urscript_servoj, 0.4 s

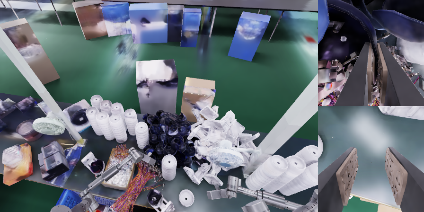R joints 108 -42 -129 -129 46 74 64, 240 -379 148, 25 3 -97, 11 -99 0, 29. L joints 48 103 -59 -70 -38 69 -17, 498 57 105, 12 -42 -90, -56 -78 29, 4. Camera -66 -12 1433, 66 0 -75, -2 -100 -2
servoj([1.8811, -0.7295, -2.2497, -2.2432, 0.8048, 1.2925, 1.1234]) # right
rq_move(160) # right
servoj([0.8449, 1.8022, -1.0305, -1.2159, -0.6643, 1.1969, -0.2966]) # left
rq_move(243) # left

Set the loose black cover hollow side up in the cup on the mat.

servoj([0.8497, 1.7986, -1.0342, -1.2308, -0.6610, 1.2032, -0.3100]) # left
rq_move(255) # left
